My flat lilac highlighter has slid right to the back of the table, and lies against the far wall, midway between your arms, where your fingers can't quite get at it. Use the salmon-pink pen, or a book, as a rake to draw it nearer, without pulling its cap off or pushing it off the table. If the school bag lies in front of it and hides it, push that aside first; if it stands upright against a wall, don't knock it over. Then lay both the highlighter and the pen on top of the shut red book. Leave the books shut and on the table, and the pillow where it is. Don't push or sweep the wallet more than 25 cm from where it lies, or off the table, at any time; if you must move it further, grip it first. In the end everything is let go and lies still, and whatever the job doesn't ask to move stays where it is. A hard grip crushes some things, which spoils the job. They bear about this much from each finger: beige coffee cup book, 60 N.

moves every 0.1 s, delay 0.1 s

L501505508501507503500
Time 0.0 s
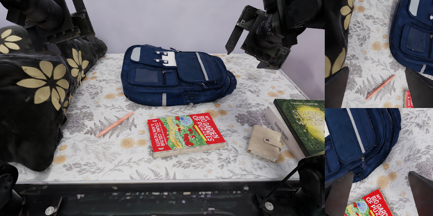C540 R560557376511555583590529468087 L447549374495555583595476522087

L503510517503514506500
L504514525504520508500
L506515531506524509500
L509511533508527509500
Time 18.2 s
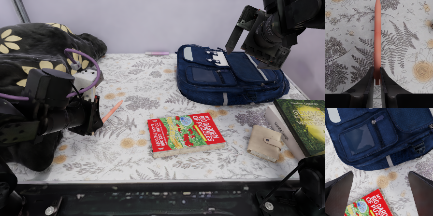C540 R560557376511555583590529468087 L460595350532553578592501461009

hold
L502486510502502503492
L504471521504504507492
L506462536507507512492
L507465544508509517492
L505481543507510521492
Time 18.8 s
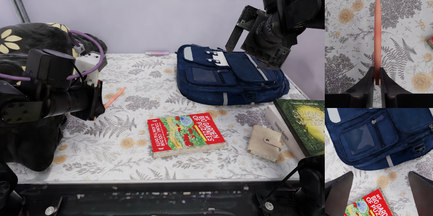C540 R560557376511555583590529468087 L462585358532550580591508458009

L504490540506511522492
L502493532506509518492
L503490535508509516492
L505489539509509516492
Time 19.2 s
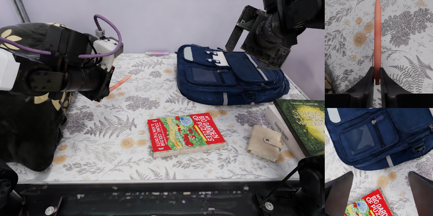C540 R560557376511555583590529468087 L463581370530553580583527451009

L505490537508508514492
L507488541509509514492
L507487543511510514492
L507488540510508512492
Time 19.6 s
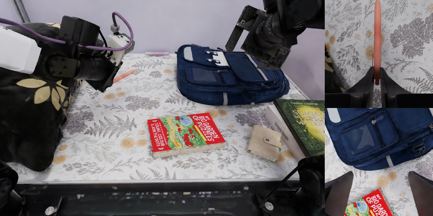C540 R560557376511555583590529468087 L464580380528553580573541446009

L507489542510509513492
L508489543510509514492
L507489540510508513492
L507491543510509514492
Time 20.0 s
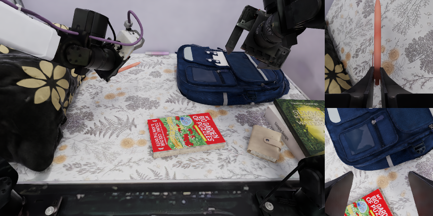C540 R560557376511555583590529468087 L466577392528552581562555444009

L506493543510509515492
L506493540509508513492
L506494542510508513492
L507495543510509514492
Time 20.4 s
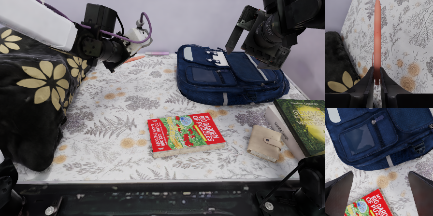C540 R560557376511555583590529468087 L468576404527550582548566443009

L506494540510508512492
L506496542510509514492
L506496543510509515492
L506496540509508513492
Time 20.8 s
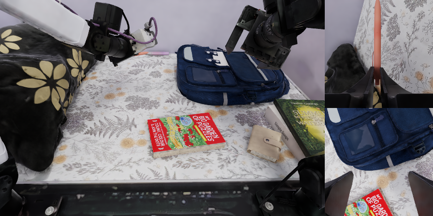C540 R560557376511555583590529468087 L470575415528548583534576445009

L506498542509508514492
L505500542509509515492
L505500538508508513492
L505503540508508514492
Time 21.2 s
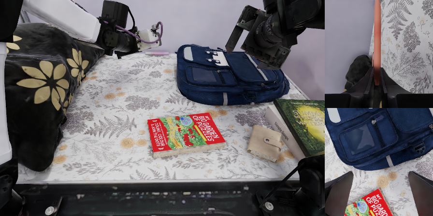C540 R560557376511555583590529468087 L473574428528545585518584449009

L505505540508509516492
L506505537507508514492
L505509538507508515492
L504512539506509516492
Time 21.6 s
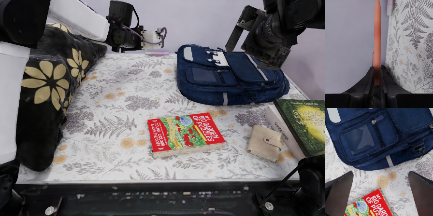C540 R560557376511555583590529468087 L475573439529542586504589455009

L504511535505508515492
L504515536505508515492
L503518534504508516492
L505517534505508515492
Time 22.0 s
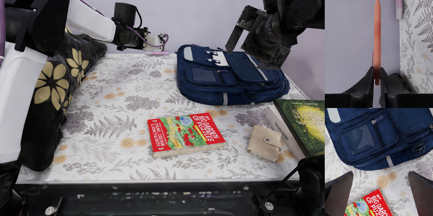C540 R560557376511555583590529468087 L477574452530540587487592463009

L503520528503506512492
L501522522501505510492
L500520517500504507492
L500517515500503506492
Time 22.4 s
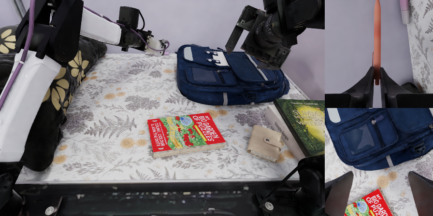C540 R560557376511555583590529468087 L479578461531539587474591468009

L499516512500502504492
L499515511500502504492
L498515510499501503492
L497515510499501503492
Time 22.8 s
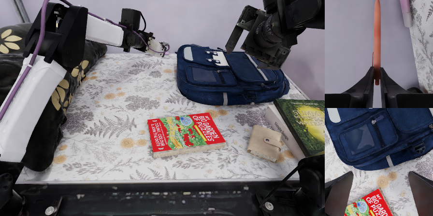C540 R560557376511555583590529468087 L481579464531539587469591471009

L497515510
L496515508499501502492
L496515505
L495514503
